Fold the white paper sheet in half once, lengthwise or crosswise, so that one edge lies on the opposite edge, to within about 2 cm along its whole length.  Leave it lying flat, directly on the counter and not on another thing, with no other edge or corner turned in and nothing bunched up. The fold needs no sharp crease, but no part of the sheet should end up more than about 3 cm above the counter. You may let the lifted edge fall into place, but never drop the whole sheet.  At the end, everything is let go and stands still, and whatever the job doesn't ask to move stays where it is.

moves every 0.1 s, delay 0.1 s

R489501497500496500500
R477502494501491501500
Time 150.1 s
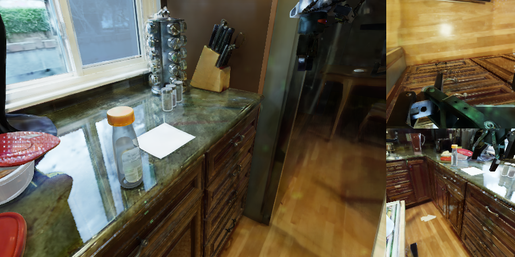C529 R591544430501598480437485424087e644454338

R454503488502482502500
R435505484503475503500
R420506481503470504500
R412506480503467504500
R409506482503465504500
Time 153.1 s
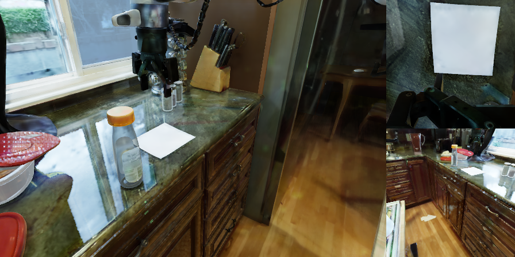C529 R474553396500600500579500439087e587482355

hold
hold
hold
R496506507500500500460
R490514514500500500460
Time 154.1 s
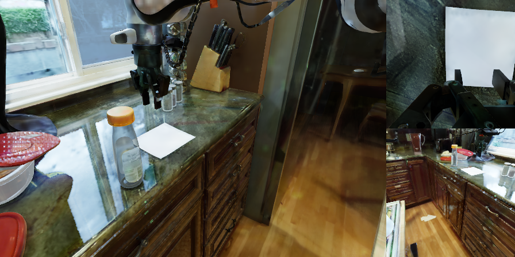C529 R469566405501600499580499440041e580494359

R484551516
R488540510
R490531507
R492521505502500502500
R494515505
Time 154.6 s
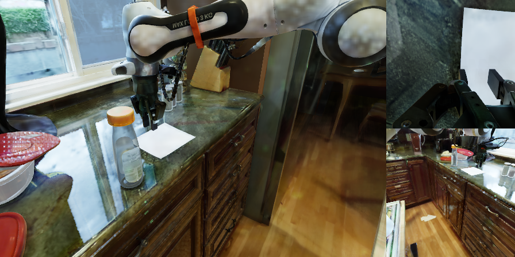C529 R466585409502600498580497440034e575508363

R494510504
R494507504502500503500
R494504504502500503500
R495503504
R497502503
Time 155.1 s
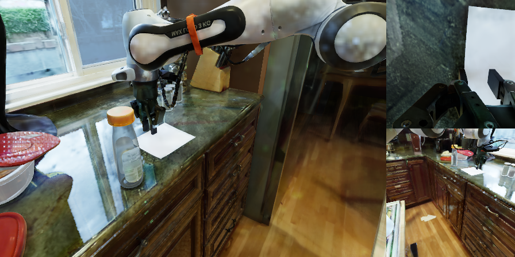C529 R465588409502600498580498440034e574509363

R497502503
R497502503
R498502503
R499502502
R501502501
hold
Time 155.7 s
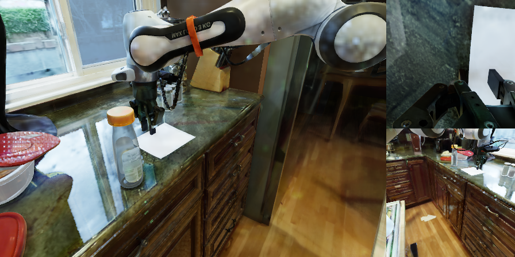C529 R464589410500600499580500440034e574509363

R502498499
R502498499
R502498499
R502498498
R501498498
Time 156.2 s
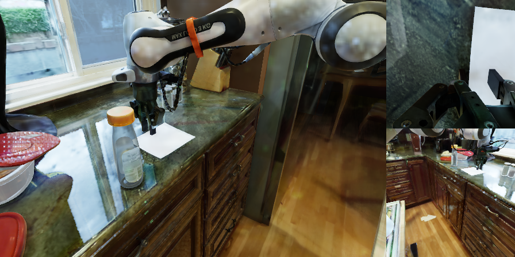C529 R464589410500600500580500440034e574509363

R500498498
R500499498
hold
hold
hold
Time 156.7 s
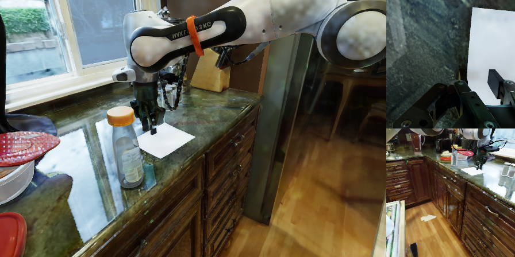C529 R465589410500600500580500440034e574508363

hold
hold
hold
R499501501500500500465
R499502501500500500465
R499502501500500500469
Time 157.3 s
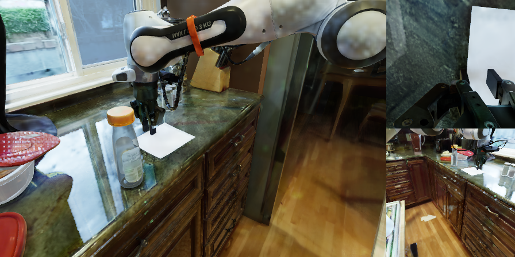C529 R464589410500600500580500440026e575508363

R499503501500500500478
R499502501500500500488
R499502500500500500491
R499496500502500503491
R499490500505500506491
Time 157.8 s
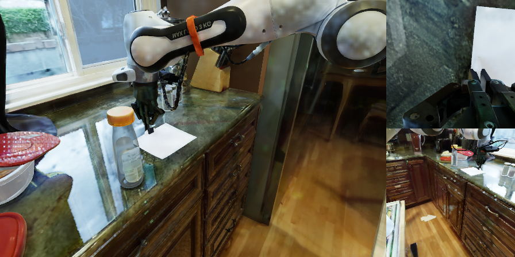C529 R464589410499600500580501440008e575507362

R503483499507500509491
R508478496509500510491
R514475494510500511491
R518475492511501511491
R522477489512501511491
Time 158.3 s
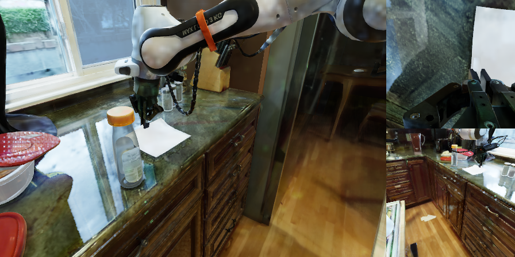C529 R461583411484598508579518442008e580495360

R524479487512502511491
R525481484512502511491
R525483483511501512491
R524485482511501512491
R523487481511501512491
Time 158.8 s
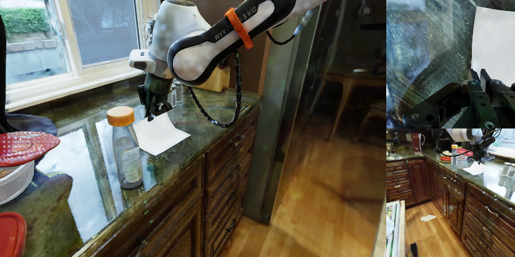C529 R466576409467592523574540445008e590479353

R523489480511501513491
R522490478511500513491
R523492475510500513491
R523493473509500513491
R522497472507500511491
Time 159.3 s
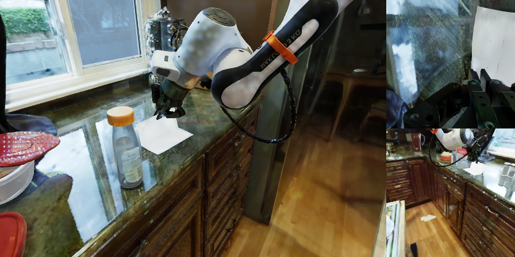C529 R473573406452580537564560453008e597471345

R517499475505500508491
R513503477504500506491
R507500481504499505491
R507504480505499506491
R508509479506499506491
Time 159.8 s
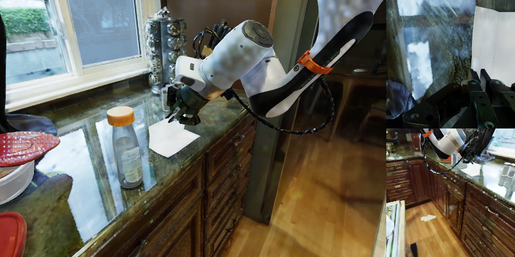C529 R483572399444572541556569455008e598469331

R507514479507498504491
R504517480507498503491
R498516485507499502491
R496514489506499501491
R492509493505498500491e486521476
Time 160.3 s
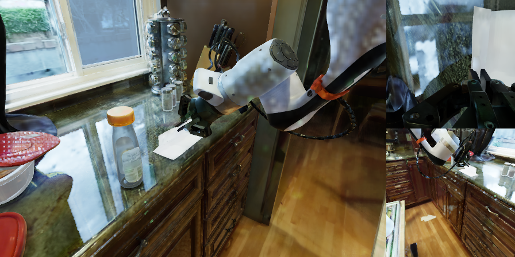C529 R490576393440568543552574457008e592475313

R490504495504498500491
R488501496503498500491
R488499495503498500491
R488500494503497499491
R488501493503497499491
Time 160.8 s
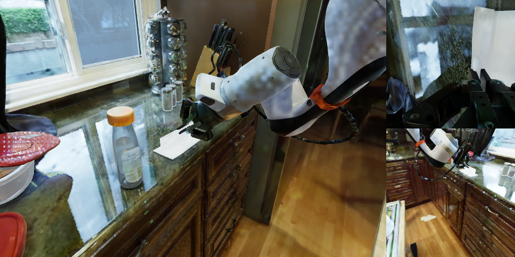C529 R491578393440566545551575458008e590479308

R488501494503497499491
R490501496503498499491
R492500499
R496501501
R498501501
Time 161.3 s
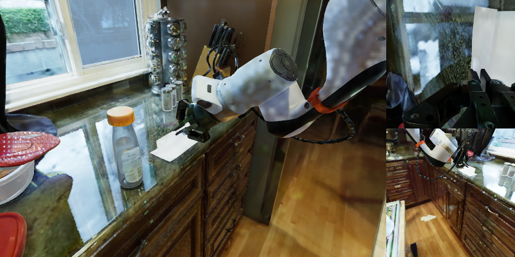C529 R488578392439565545553576462008e589480306

hold
hold
hold
hold
hold
hold
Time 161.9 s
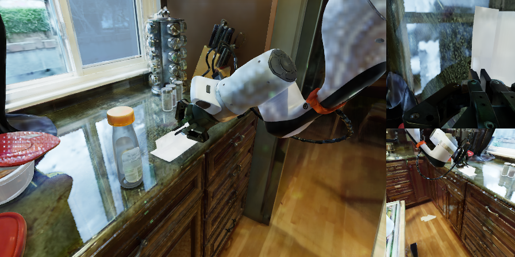C529 R488578392439565545553576462008e589481306

hold
hold
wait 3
R506501495
R511503492
R514504489
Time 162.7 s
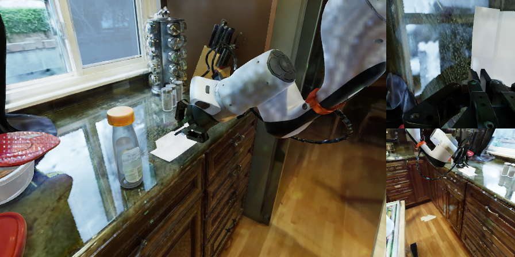C529 R488578392440565546553576461008e589481306

R516505488
R514501491
R511498495e506498492
R508496498e504499494
R507495499
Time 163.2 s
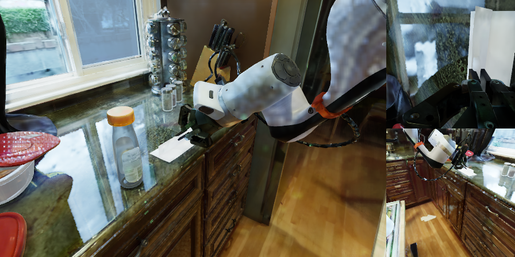C529 R490581389441567545553574460008e589481304

R506496498
R506496498
R505496498
R504496499
R503497500
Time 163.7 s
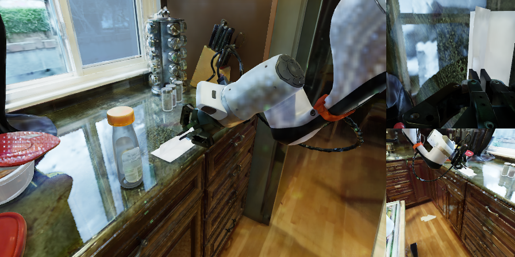C529 R492580389440566545553575461008e590481304

R501498500
hold
hold
hold
hold
R499499500500500500527
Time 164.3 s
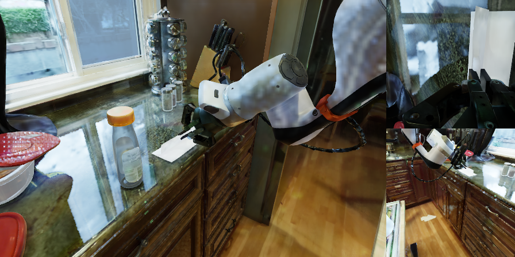C529 R492580389440566545553575461008e591480303

R500499499500500500527
R506493494500500500525
R513488489500500500516
R519478486500500500507
R523470484e544466500
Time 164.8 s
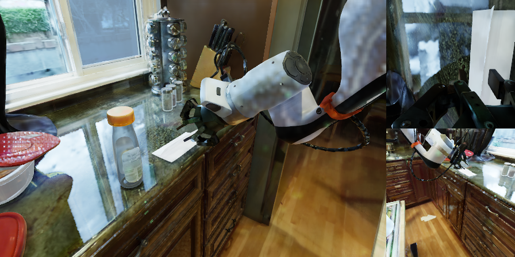C529 R493577387439565545552576462035e593479302

R520469487e547463507
R517472489498501498500
R512480493497501498500
R507485496497501498500
R503491499
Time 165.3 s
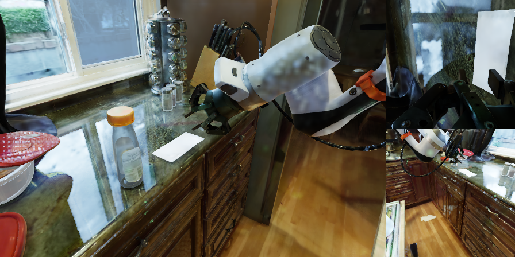C529 R499565383438564546552577462035e606469301

R501495500
R499497501
R498497501
R498497501
R497496501
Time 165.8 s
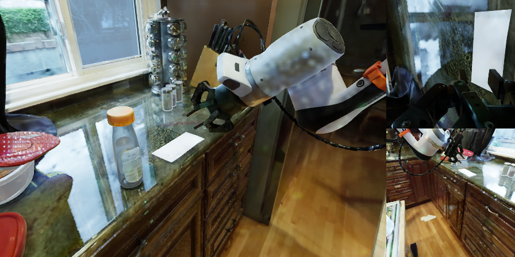C529 R500565383439566544552575460035e610466304

R497496501
R497496501
R496496502
R497497501
R498498501
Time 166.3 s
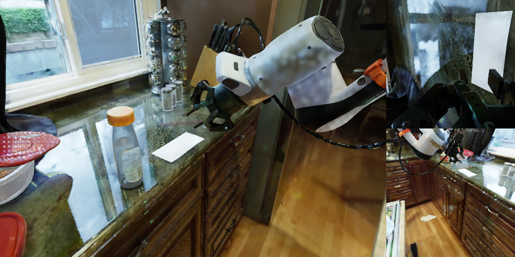C529 R500564383440566545553575461035e610466304

hold
hold
hold
hold
hold
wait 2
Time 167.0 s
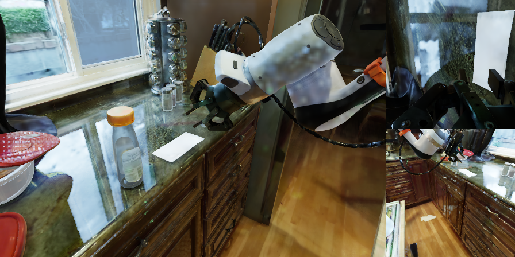C529 R500564383440566545553575461035e610466305

hold
hold
hold
hold
hold
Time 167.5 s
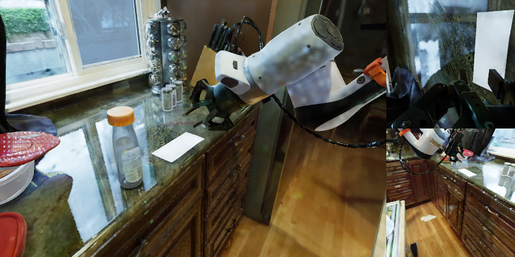C529 R500564383440566545553575461035e610466305

hold
hold
